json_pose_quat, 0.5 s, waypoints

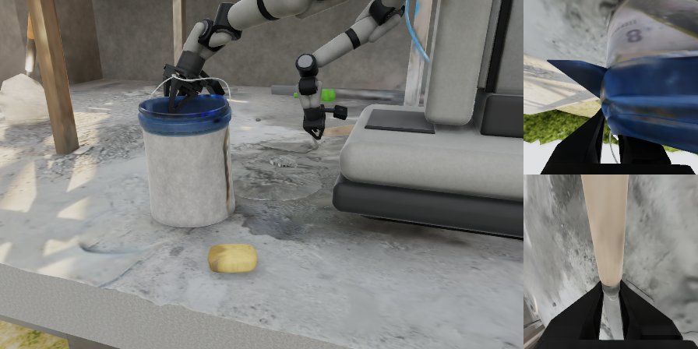R 336 -333 54, -12 -50 -86, -12 86 -49, 21. L 592 194 233, 33 38 -87, -83 55 -7, 17. Camera 97 1037 429, 29 -89 -35, -95 -31 0
{"right": {"position": [0.336, -0.333, 0.054], "rotation": [0.072, 0.045, -0.962, 0.258], "gripper": 0.021}, "left": {"position": [0.592, 0.194, 0.233], "rotation": [0.242, -0.467, 0.846, 0.090], "gripper": 0.017}}

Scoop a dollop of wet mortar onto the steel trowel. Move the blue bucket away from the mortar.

{"right": {"position": [0.350, -0.361, 0.086], "rotation": [0.048, 0.157, -0.949, 0.270], "gripper": 0.000}, "left": {"position": [0.596, 0.203, 0.275], "rotation": [0.241, -0.453, 0.853, 0.091], "gripper": 0.000}}
